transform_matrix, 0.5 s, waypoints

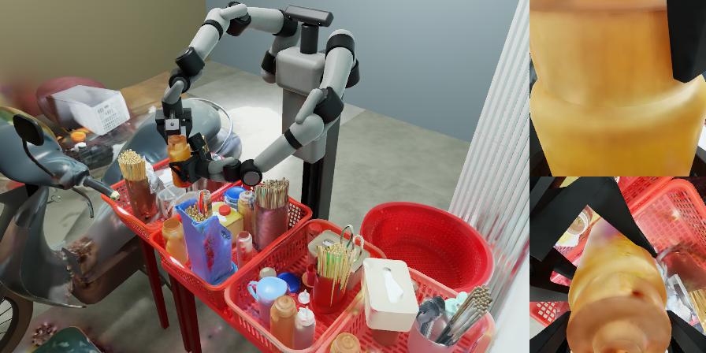R 499 -96 396, 0 -1 -100, 79 -62 0, 55. L 498 -100 319, 16 -98 -9, -99 -17 0, 64. Camera 1093 812 983, -61 -56 -56, -68 74 0
right matrix: 0.615 0.788 0.000 0.499 0.788 -0.615 -0.007 -0.096 -0.006 0.004 -1.000 0.396; gripper: 0.055
left matrix: 0.016 -0.986 0.165 0.498 -0.085 -0.166 -0.982 -0.100 0.996 0.001 -0.087 0.319; gripper: 0.064

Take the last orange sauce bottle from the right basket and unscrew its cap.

right matrix: 0.249 0.969 0.002 0.500 0.969 -0.249 -0.007 -0.095 -0.006 0.003 -1.000 0.395; gripper: 0.014
left matrix: 0.015 -0.986 0.164 0.498 -0.076 -0.165 -0.983 -0.100 0.997 0.003 -0.078 0.319; gripper: 0.024
